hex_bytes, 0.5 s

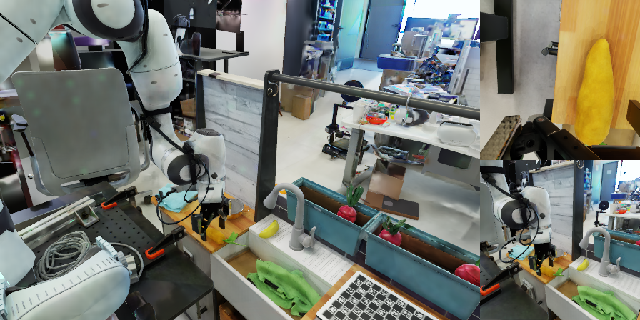R -86 635 740, -1 100 -1, 68 2 74, 72. Camera 663, 0 45 89, 100 0 0

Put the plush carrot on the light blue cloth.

7FD7F480980080080026E
